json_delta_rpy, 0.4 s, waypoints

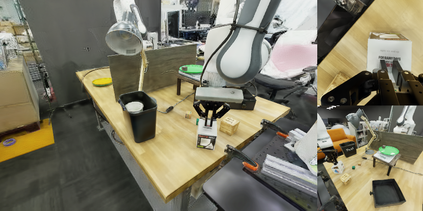R 320 112 109, -2 -1 -100, 79 62 -2, 15. Camera 28 568 479, 70 -51 -50, -59 -80 -2

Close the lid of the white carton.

{"arm": {"position": {"x": 5.8, "y": -3.0, "z": -16.6}, "rotation": {"roll": 0.2, "pitch": -1.0, "yaw": 1.1}, "grip": 0.18}}
